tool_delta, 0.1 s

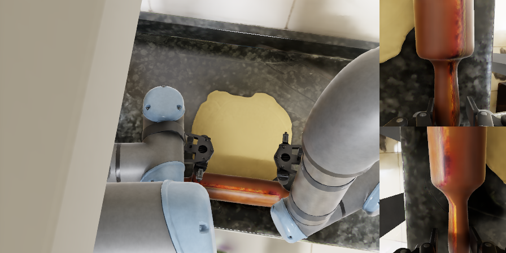R 262 1299 253, -3 97 -25, 14 25 96, 41. L -57 1303 291, -3 97 -26, -12 -26 -96, 41. Camera 1336, 0 95 31, 100 0 0

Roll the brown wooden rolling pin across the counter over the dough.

R501497501501501500460 L499502499500499500460
